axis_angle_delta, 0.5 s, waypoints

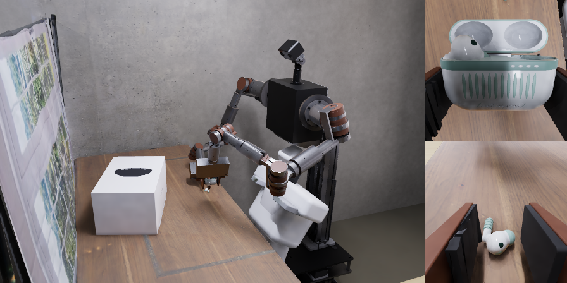R 457 8 29, 16 90 -41, 99 -15 6, 27. L 491 171 127, -6 -38 -92, -99 17 0, 61. Camera 1037 1672 915, -33 -88 -34, -94 35 0

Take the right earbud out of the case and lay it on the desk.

right position: -0.3 -1.7 1.7; rotation: -0.94 -0.11 -0.33 0.2; gripper: 2.6
left position: -0.1 -0.6 0.6; rotation: -0.36 -0.86 0.36 0.5; gripper: 5.0
